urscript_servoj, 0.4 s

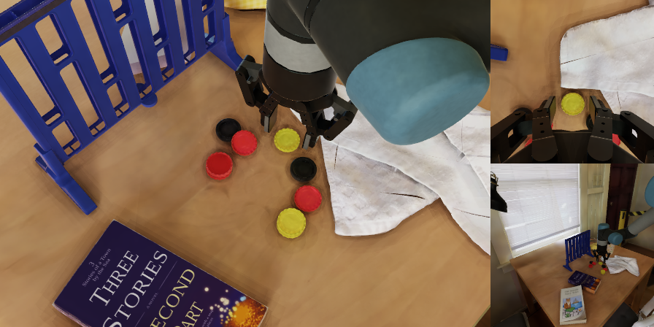R joints -194 -57 104 -137 -90 52, 615 -19 26, 0 0 -100, -92 -40 0, 42. Camera 414 219 536, 35 -29 -89, -63 -77 1
servoj([-3.3929, -0.9887, 1.8116, -2.3939, -1.5698, 0.9122])
rq_move(128)

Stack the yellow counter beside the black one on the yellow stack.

servoj([-3.3910, -0.9781, 1.8123, -2.4009, -1.5704, 0.9135])
